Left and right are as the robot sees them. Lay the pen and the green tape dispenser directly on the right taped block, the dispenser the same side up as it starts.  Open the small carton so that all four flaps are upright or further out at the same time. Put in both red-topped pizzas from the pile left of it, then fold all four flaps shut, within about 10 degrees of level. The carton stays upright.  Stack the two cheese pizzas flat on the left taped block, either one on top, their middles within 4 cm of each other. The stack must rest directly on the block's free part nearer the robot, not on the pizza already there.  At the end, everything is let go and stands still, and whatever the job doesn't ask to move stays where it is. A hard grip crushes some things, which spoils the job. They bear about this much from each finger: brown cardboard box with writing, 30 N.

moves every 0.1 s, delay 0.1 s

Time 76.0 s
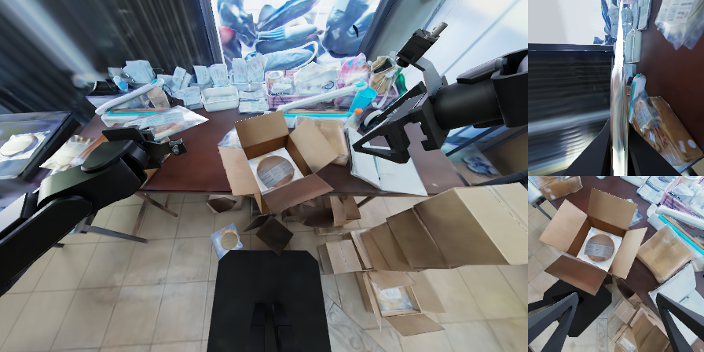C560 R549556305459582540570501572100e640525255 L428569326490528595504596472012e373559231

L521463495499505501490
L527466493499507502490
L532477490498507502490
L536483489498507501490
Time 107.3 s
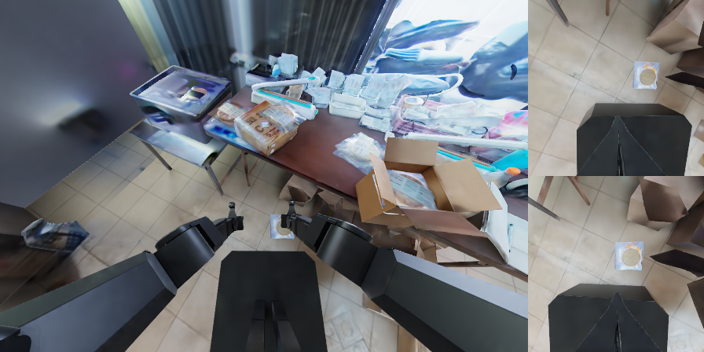C560 R535713303492594533600509499000e555595265 L469713303515594531599487492000e449596262

R505508507 L492505513501492498500
R504508508 L490507509
R504510505 L493508511
R505508507499499499500 L493505513500499500500
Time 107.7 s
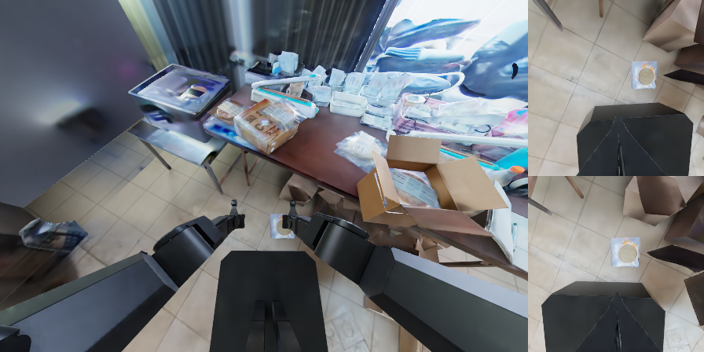C560 R534719304492594532600508499000e552601266 L468719304515593532599485498000e447603261

R505508507 L488507509
R505508509 L492505516
R505509505 L494504516
R505512502 L492506516
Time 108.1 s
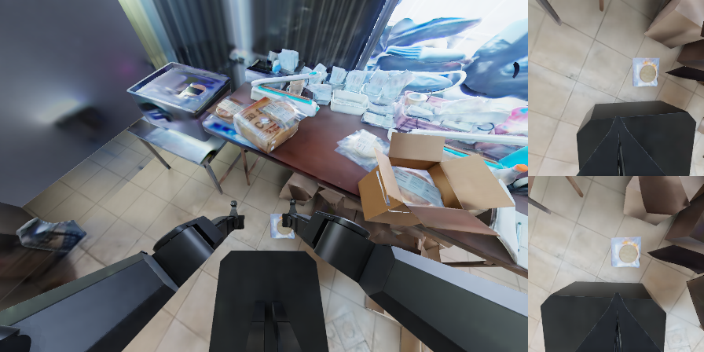C560 R532718310492595532600509499000e551600272 L465720307514595529599486499000e445603267

R506509505498499498500e503509503 L492503518501499499500
R506509505 L492503518e497505511
R505508508 L491503521e498505510
R505508507e505511500 L488505519503502503500
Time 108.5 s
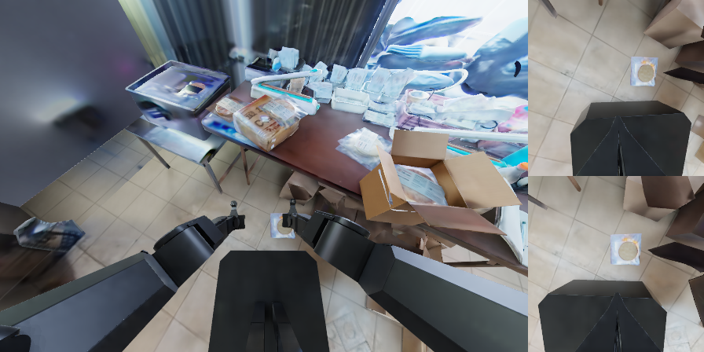C559 R530714303492595529600508499000e548597265 L464716300517595528599484494000e443599260

R504512503e505512498 L488506517501494500500
R502509505500499501500 L497504514499499500500e513499524
R507510502 L502502520502500498500e516497528
R511510503499500497500e506511500 L485507510499506507500
